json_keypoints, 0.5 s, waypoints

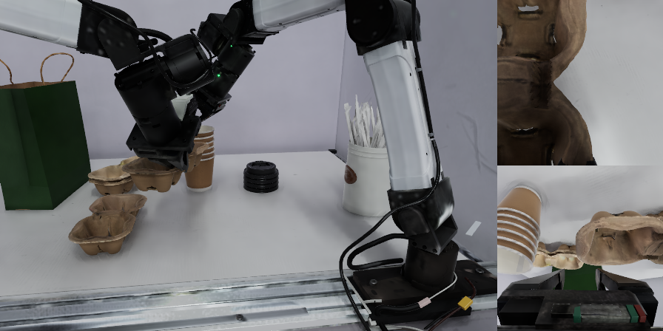R 349 -60 198, 20 57 -80, -94 35 1, 36. L 186 -45 156, 55 -22 -81, -36 -93 1, 10. Camera -395 -84 339, 94 -13 -31, -13 -99 0
{"right": {"points": [324.3, -127.7, 293.5, 374.7, -69.7, 197.3, 322.4, -50.1, 197.9]}, "left": {"points": [119.4, -18.6, 252.6, 180.2, -58.6, 156.0, 190.8, -30.8, 155.8]}}

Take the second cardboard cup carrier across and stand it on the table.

{"right": {"points": [324.4, -124.5, 269.7, 375.4, -66.6, 173.7, 323.3, -46.8, 174.1]}, "left": {"points": [117.8, -18.4, 251.9, 181.3, -55.1, 156.1, 190.0, -32.5, 156.3]}}
